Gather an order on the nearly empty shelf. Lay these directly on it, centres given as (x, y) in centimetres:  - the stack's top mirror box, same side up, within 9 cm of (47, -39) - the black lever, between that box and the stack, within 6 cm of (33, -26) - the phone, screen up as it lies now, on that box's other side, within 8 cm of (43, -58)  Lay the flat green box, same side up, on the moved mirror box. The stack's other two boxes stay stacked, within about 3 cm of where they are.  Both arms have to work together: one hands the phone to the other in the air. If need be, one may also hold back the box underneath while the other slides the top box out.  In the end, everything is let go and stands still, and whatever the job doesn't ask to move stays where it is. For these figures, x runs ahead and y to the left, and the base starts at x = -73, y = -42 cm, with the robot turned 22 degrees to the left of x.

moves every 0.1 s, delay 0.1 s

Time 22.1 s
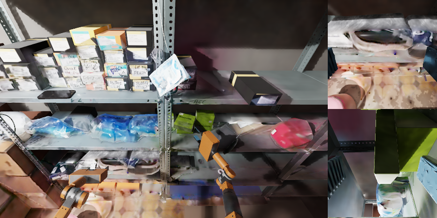C536 R551661414460500591499600500073e562645272 L403703371499567574600498503089e401656238 E500536

R500503500e499505500 L500503500e499506500
R500503500e500504500 L500503500e500504500
Re499502500 Le500502500
Re499502500 Le500502500
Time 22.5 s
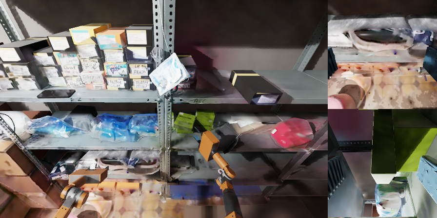C536 R551661414460500591499600500073e562644272 L403702371499567574600498503089e401656238 E500536

Re499502500 Le500502500
Re499502500 Le500502500
Re499502500 Le500502500
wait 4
R493501504500501500500
R486501509500502500500
R478501517500504500500
R473500524501506500500
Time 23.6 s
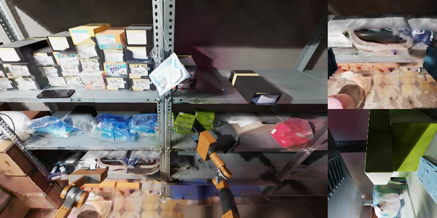C536 R548663417462501593500600499073e559643273 L403702371499567574600498503089e401656238 E500536

R478499521500504501500
R486498518500502501500
R495499510500501500460
R499498503500500501460
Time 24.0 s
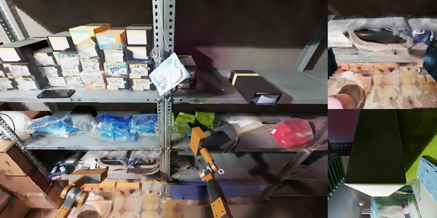C536 R540662425467500595500600500068e554637281 L403702371499567574600498503089e401656238 E500536

R500500500500500500460
R500500500500500500460
R500501500500500500462
R500501500500500500465
